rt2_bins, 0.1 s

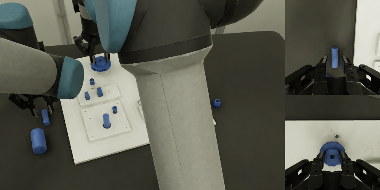R 657 -2 59, 0 0 -100, 15 -99 0, 31. L 492 166 43, 0 0 -100, 15 -99 0, 29. Camera -126 4 716, 67 -12 -73, -17 -98 0

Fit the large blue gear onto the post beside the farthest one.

0 129 128 129 128 128 128 255 128 128 126 128 128 128 168
